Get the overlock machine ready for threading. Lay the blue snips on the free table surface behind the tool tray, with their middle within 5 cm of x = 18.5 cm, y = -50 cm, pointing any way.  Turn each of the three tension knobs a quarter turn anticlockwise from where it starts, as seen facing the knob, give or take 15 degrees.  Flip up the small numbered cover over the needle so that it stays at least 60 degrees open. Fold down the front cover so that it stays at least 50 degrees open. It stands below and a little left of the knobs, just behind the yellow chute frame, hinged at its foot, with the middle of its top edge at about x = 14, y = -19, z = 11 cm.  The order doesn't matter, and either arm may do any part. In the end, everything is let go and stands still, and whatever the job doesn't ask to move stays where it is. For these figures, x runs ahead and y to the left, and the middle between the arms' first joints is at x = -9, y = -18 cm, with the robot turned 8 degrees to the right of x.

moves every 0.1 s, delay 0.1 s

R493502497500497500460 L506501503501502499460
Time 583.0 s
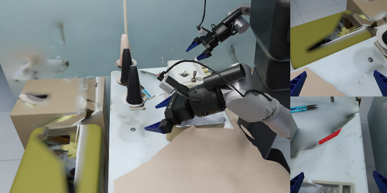C538 R560665555419557484479497598104e668583575 L504633400422555528533499594103e616623381

R486503495501495501460 L512501507502504498460
R468507489502488503460 L526503513504509497460
R454511483502483503460 L538503519507514496460
R444512481503480504460 L546505521508516494460
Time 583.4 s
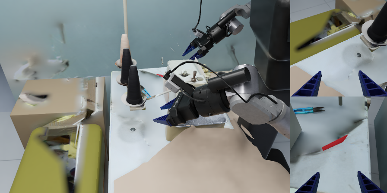C538 R551667551421555475467495594050e657585581 L512634405427556540543492590050e620622379

R441514479504478504460 L549506523508517493460
R443515479504479504474 L550506523508517493474
R446515478504480504492 L551506524509517493492
R450516475504481504500 L551506524509517493500
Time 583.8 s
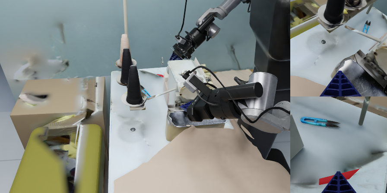C538 R527673541428552454441489580000e624587589 L533636417446554564563476574000e629620377

R452516475504482505500 L550507524509518493500
R457515475503484504500 L547507525508517493500
R460513478503485504500 L545507526508517492500
R470509486503489503500 L539506527507516491500
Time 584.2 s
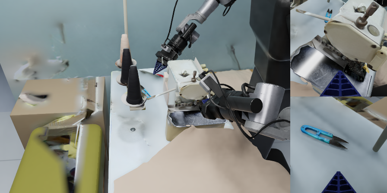C538 R509679530439550439424482562000e597590583 L554638428471549582577461551000e634619377

R480506493503494502500 L532507525505514491500e497494490
R492504499502497501500 L521504518503510494500e497491487
R498501499 L513504510501506495500
L505502505500503498500
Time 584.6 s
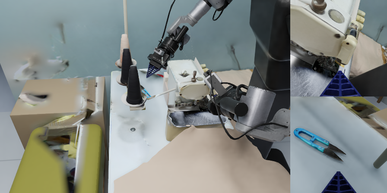C538 R502681527443550435419479555000e588593576 L565640437490545589579450534000e634617375

L502500501
L501500500
hold
R496502494 L500502504
R492503488 L500504508
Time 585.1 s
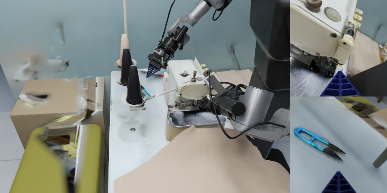C538 R502681526443550435419479555000e587594574 L566640438493546589579449533000e633617374

R484505478 L499504513
R479507472 L498503516e499501501
R478509469 L500501513e499499499
R479510472 L502500508
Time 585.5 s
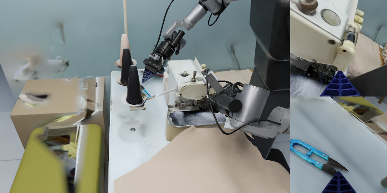C538 R494684515443550435419479554000e582597567 L565642443492546589579449533000e633618375

R485511481 L507496505
R490511488 L512491506
R497510498 L514486506
R501506502 L514483506
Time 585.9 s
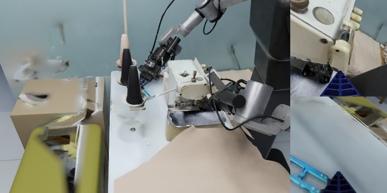C538 R490688509443550434419479554000e578601559 L569640443492547588579449534000e635617375

R507503511 L511480506
R511501514 L508479505
R513501518 L504478505
R514501517 L501477505
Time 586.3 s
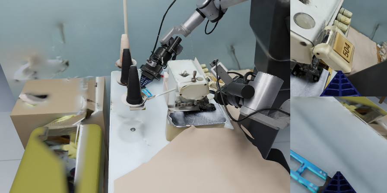C538 R493688514443550435419478554000e580601562 L572634444493547588579448534000e637615373

R517502515 L499481503
R518501514 L498485501
R519501513 L499491493
R519501514 L501496484
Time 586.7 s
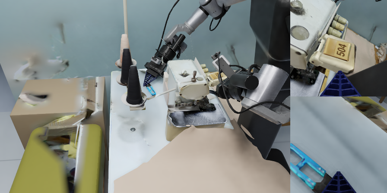C538 R499688519443550435419478554000e584600568 L572628444493545589579449533000e636614371

R517500512 L501501482
R515499510 L501501487e505490491
R510494504500499497500 L501500493e503491492
R505488500500498496500 L500501497
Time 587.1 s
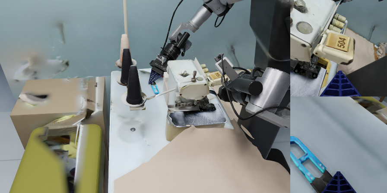C538 R506688523444551435418480554000e588598573 L573627438493545589580449532000e638612369

R503487490502492489540
R506492482503486482540
R501493485503487486533
R500497492503491490513
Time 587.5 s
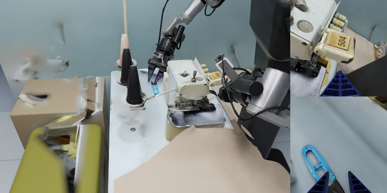C538 R508684519463560429410495543036e579588571 L573627438493545589580449532000e638611369

R501500497502495495500
Le500496496
Le500496496
hold
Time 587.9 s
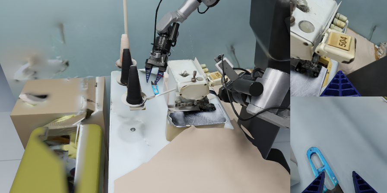C538 R508683517471564429407500538043e574586567 L573627438492545589580449533000e638610368

hold
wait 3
R502501500504497499500 L497504495501499500540
R503502500507493499500 L494508490502498500540
R503500498512486499500 L487518479506495500540
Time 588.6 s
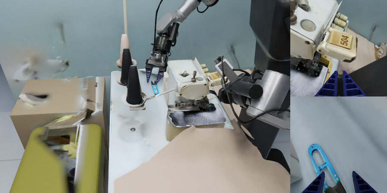C538 R509684517474567430406500535043e572585566 L572629436492545589580449533021e638610368

R506502499516480497500 L482526471508493500539
R505501499518478498500e481488477 L480530466509492499526
R505502501519479498500e484490477 L480529467509492500512
R503502497515483499500 L485522476507494500500
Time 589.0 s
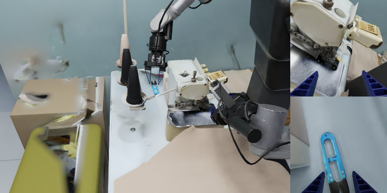C538 R513686518495583444400499506043e565580558 L565639424483535592578447534069e639613371

R502504496512486499500 L491513485505496500500
R503507500507492499500 L495505494
R500508499502498500500 L499501499
R500507501e505513502
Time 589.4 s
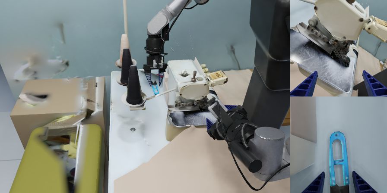C538 R514688516505590456401500490043e561579550 L562644419478529593576445535070e636615372

R501505499e505512504
R500502497499501500472
R501501500500500500472
R501501500500500500483
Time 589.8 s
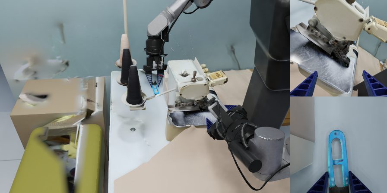C538 R514689516505590457401500490030e563582551 L562644419478529593576445535070e636615372

R500501500500500500488
R500502501500500500488
R501502500500500500488
R501497502
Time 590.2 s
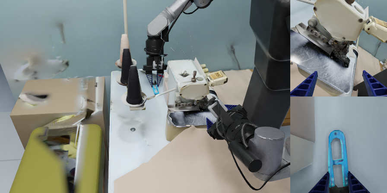C538 R513689516505590457401500490028e563582551 L562644419479529593576445535070e636615372

R500492505
R500489506
R498487505
R499492503e504500508
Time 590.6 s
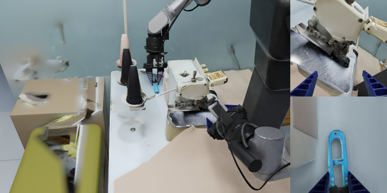C538 R514686518505590457401500490028e563580553 L562644419479529593576445535070e636615372

R498497501e504504505
R499499497
hold
hold
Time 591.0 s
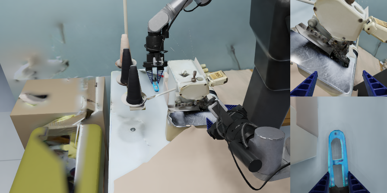C538 R514685518505590457401500490028e564579555 L562644419479529593576445535070e636615372

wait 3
R501498505500502500490
R501497511500503500490
R503494525500508500490
R505492533500512500490
R515493537500518500490
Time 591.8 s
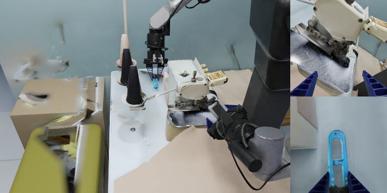C538 R514683525501590456400500498028e567577561 L562644419479529593576445535070e636615372

R523495532499522500490e531482543
R536498527500525499490e536480543
R541499518499529500490
R546502514499528500490
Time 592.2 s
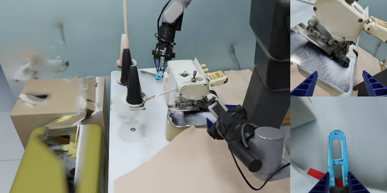C538 R523681539484590459407499535028e578569576 L562644419479529593576445535070e636615372

R546504515499526499490
R538508510499518499490e519492513
R531511507499513500490
R523514503499508500490
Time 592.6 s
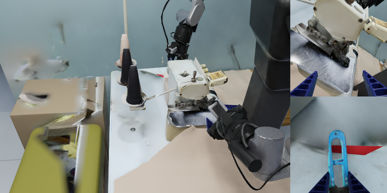C538 R539685545472590467424500565028e587562584 L562644419479529593576445535070e636615372

R515515500499503500490e514516508
R507510499
R500504501
R499501500500500500515
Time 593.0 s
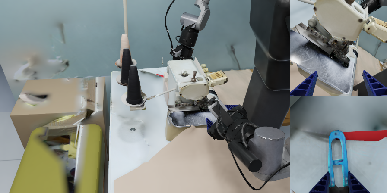C538 R543689546471590467426500567028e591567586 L562644419479529593576445535070e636615372

R500501499500500500515e508507504
R500500500500500500511e508507504
hold
hold
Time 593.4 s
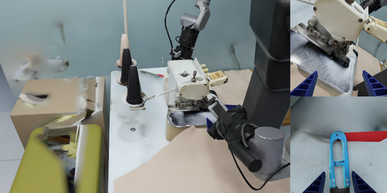C538 R543689545471590467425501567041e592568587 L562644419479529593576445535070e636615372

hold
hold
hold
hold
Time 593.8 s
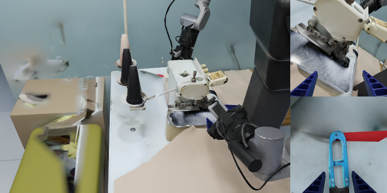C538 R543689545471590467426501567041e592568587 L562644419479529593576445535070e636615372

hold
R500497500
R500493501
R501486499495498502500
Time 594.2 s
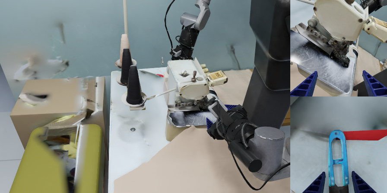C538 R543688546471590467426500567041e593567587 L562644419479529593576445535070e636615372

R502481496490496503500e522497510
R505486497489496503492e530508512
R502486495486496504492e533515511
R503486494483495504495e534521509
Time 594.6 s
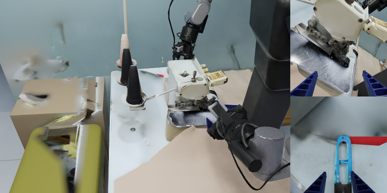C538 R545683544471585456421505562037e600568590 L562644419479529593576445535070e636615372

R501487496485497505500e527518506
R503484492478502504500e529523503
R507483487472506502500
R509483486469512499500
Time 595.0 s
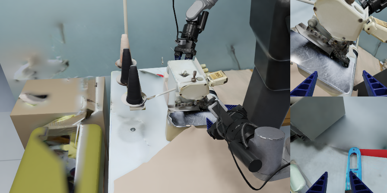C538 R546677540468567433419518556034e611576592 L562644419479529593576445535070e636615372

R511482485467516495500
R514483483469518489500
R514484483471518485500
R516483481472516482500
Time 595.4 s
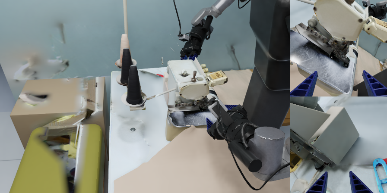C538 R551668533456536418437553557034e621586590 L562644419479529593576445535070e636615372

R517484482473516479500
R518483480473515477500
R519483479473515477500
R518483478472516478500
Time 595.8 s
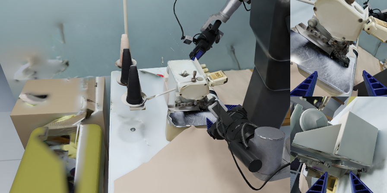C538 R558660525443517420477590536034e629589589 L562644419479529593576445535070e636615372

R518484477472515478500
R515483476472515479500
R513482475472516480500
R513481473470517480500
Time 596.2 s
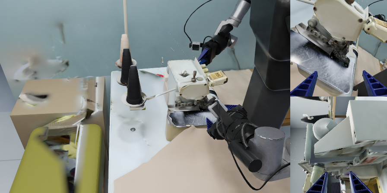C538 R564654517430507429507600503034e637590587 L562644419479529593576445535070e636615372

R512482473470517480500
R511482473470517481500
R510481472470517481500
R509482472472516482500
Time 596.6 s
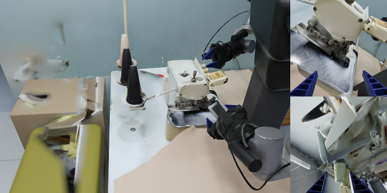C538 R569646505414503449531582452034e651595580 L562644419479529593576445535070e636615372

R508483473474515483500
R504489476481511488500
R499494477488507493500
R496498484494503497500
